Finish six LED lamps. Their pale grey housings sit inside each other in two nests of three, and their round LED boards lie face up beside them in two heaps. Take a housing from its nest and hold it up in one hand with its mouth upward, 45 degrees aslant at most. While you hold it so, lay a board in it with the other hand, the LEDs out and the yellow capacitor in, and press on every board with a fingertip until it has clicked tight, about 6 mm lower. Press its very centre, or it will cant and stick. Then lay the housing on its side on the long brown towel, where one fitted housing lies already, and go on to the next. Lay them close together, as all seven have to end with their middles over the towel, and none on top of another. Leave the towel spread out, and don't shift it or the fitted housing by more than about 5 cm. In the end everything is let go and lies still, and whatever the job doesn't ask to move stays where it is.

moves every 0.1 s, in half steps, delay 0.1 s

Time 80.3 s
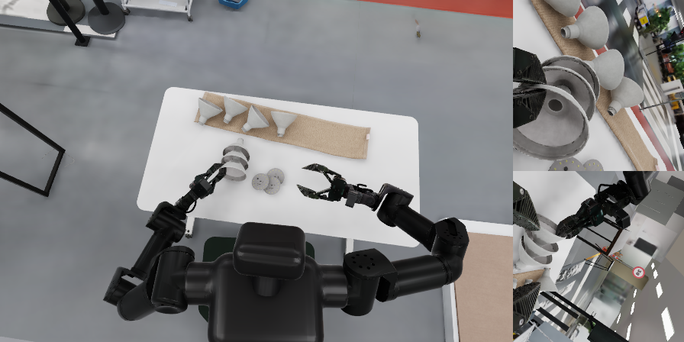C571 R544781343406509534525450583063e639729268 L475816363554537575568533435005e411766236

L489476429496500501496
L493472426
L527452449482510499496e480472477
L558440469467518495496e482492525
L579410500467522493496
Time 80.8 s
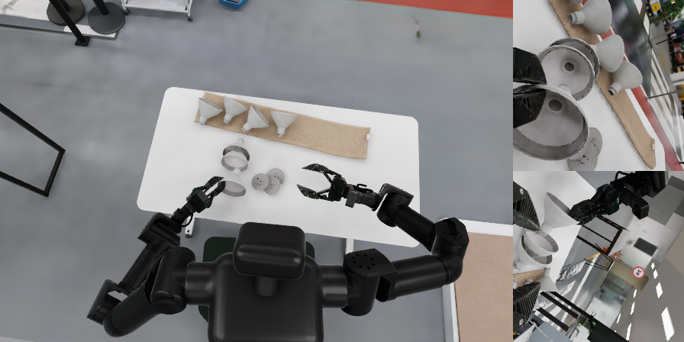C571 R544781343406509534525450583063e639729268 L479808348560547565564521426005e406760232

L584416507463524494496
L585416515465526493496
L582420518465526493496
L572428523465524493496
L569434526462524492496
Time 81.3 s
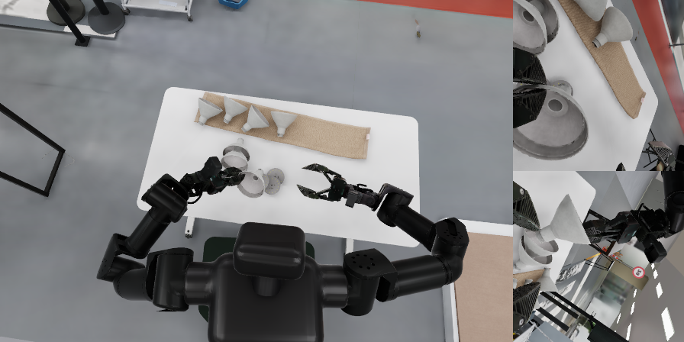C571 R544781343406509534525450583063e639729268 L500791349574561529546486412005e409762265

L565442527460524492496
L565444527461524494496
L556452522467522495496
L547460519471518496496
L530478512480512499496
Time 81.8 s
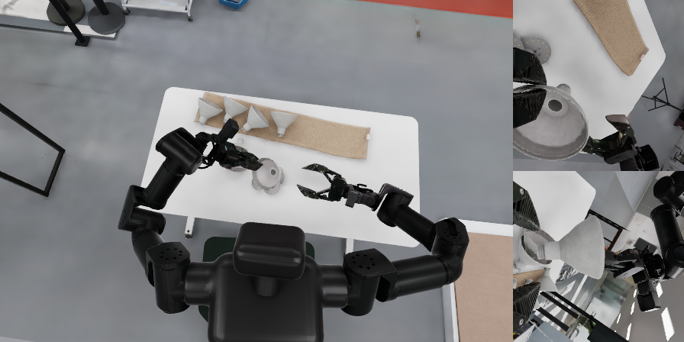C571 R544781343406509534525450583063e639729268 L516778353580559491525454415005e421754297

L522484509488508498496e510462539
L509494503494502499496e499476518
L499500504
hold
hold
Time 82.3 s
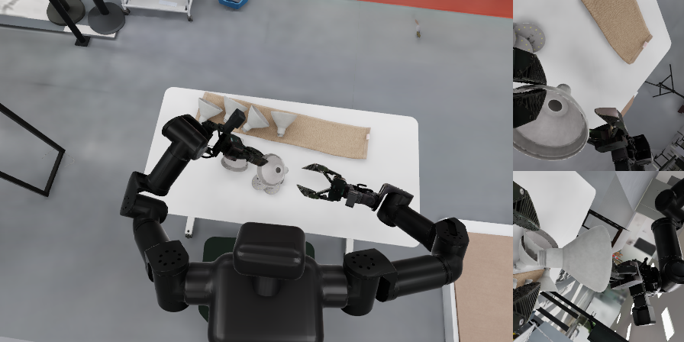C571 R544781343406509534525450583063e639729268 L518776354580558487522450416005e423749304

hold
R492500503
R485500506
R462500516500498502500
R445500525 Le489484506
R437498526502498502490 Le485480506
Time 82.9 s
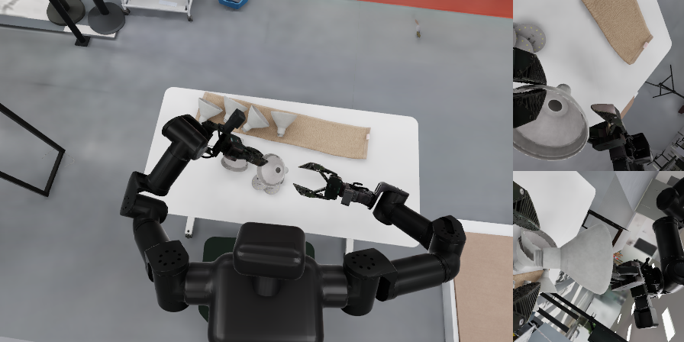C571 R538782346406509533525451583063e638731271 L518777354580558487523450417005e423749304

R439498521502500502490 L498498502
R454498515502500502488
R469496509500498502493
R487498506500500500460
R497498505500500500460 Le488484504
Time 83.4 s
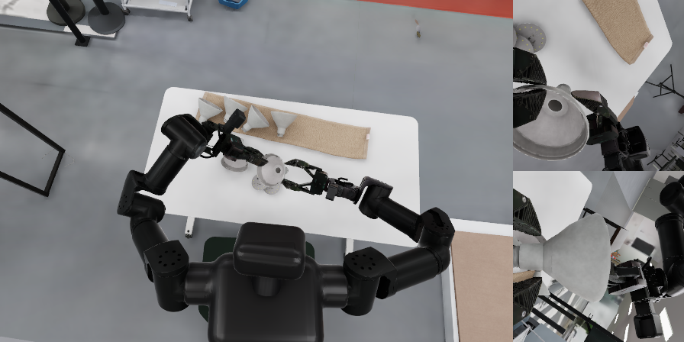C571 R528782349406508533525451583039e635735276 L518776354580558487523450416005e421747304

R500498502500500500460 Le490486503
R500498502500500500465
R500498502502500500465
R500498502502500500465
hold
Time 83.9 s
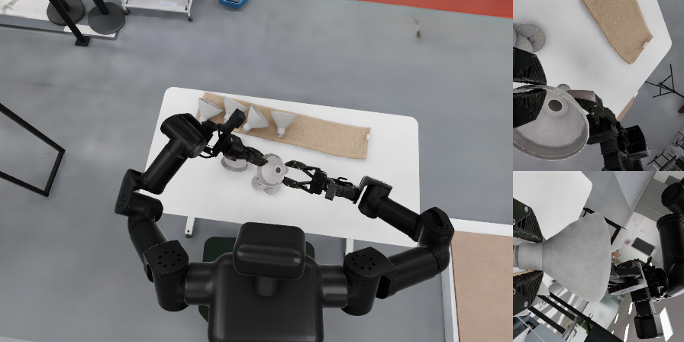C571 R528782350406508533525450583036e634735276 L518776354580558487523450416005e420746304

hold
hold
hold
L498500500498500500526
L498500500500500500526
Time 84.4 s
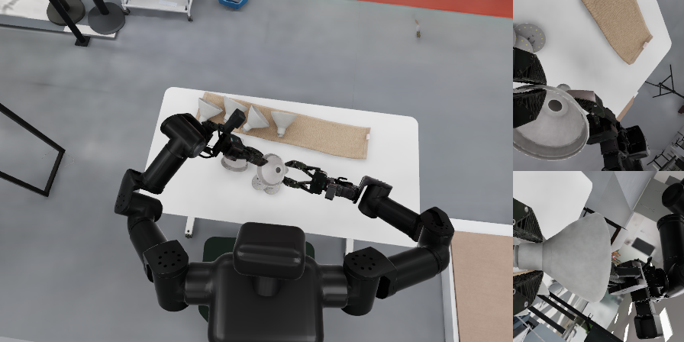C571 R528782350406508533525450583036e634735276 L518776354580558487523450417008e420746304

L500500500500500500522
L502500500500502500509
hold
hold
hold
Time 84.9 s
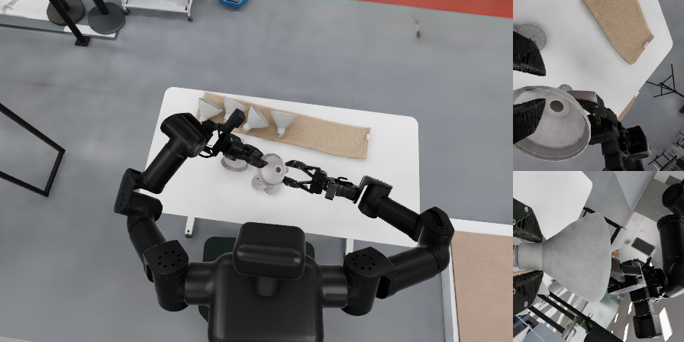C571 R528782350406508533525450583036e634735276 L518776354580559486522450417029e419745305

hold
L490492502
L480484503
L451476508503502504509
L430470509505506505509
R506500499496502503490 L439518509519518515519
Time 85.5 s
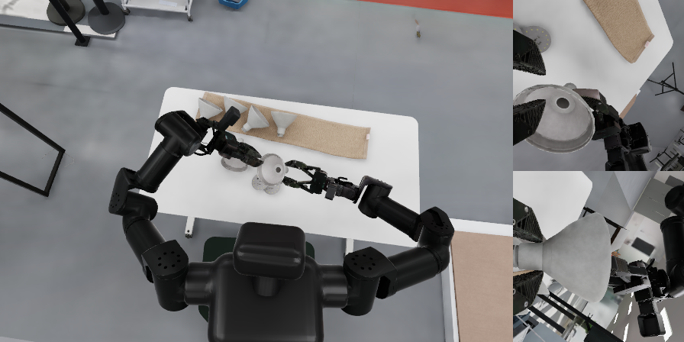C571 R528782350406508533525450583036e634735276 L509772355579560485521451415035e416741304

R514500500493502507490 L460568502528530522515e471462498
R528504500486506514490 L474596488526536526523
R539508502483510519490 L474598492529536528517
R540510498479510519490 L491602491529536528523
R542510500479508519490 L500608490528536526516
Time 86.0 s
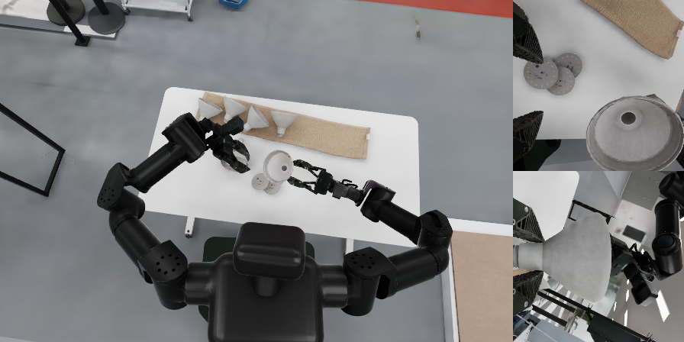C571 R535781351408499538536464586036e634737274 L502793356559579483502478402064e413736305

R544508499481508521490 L520614487526536526520
R542510500479510521490 L530620487524534527513
R538510498479510521490 L537606490523530521515e551536517
R540510498481508521490 L531594493519526517510e548536511
R530510497486506514490 L523568492512516512508
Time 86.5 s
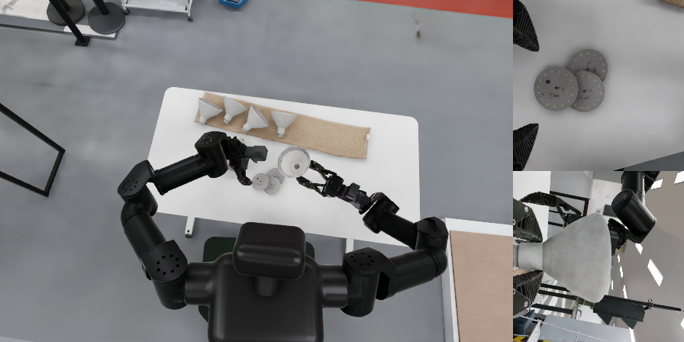C571 R546781351412487546548487587036e634740271 L510820354537592489475499403087e421740308

R520508497489504510490e501508482 L513544494507510509505
R510502497495502505490e502506486 L502520500503504504500
R506504499 L500506500
R502504498
hold
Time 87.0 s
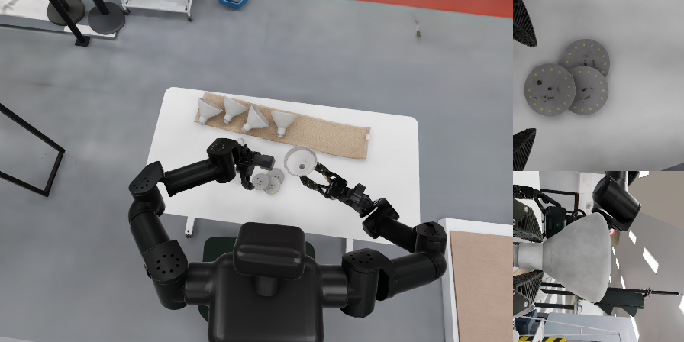C571 R548781351414485549550493586036e634741269 L511825353533594490471501404092e426743309

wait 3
L502512498
L505526495502500500500
L513548490
L516564485502500500500
L514554488
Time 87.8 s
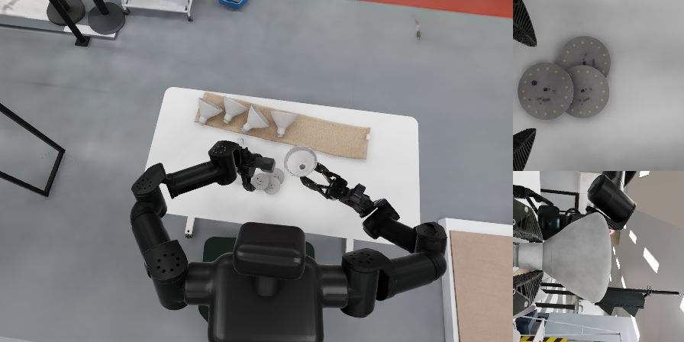C571 R548782351414486549550493586036e634741269 L513833353534594492472503404092e427746309

L511538490
L508518499500500500474
L502508498500500500474
L502502498500500500478
L502502498500500500490
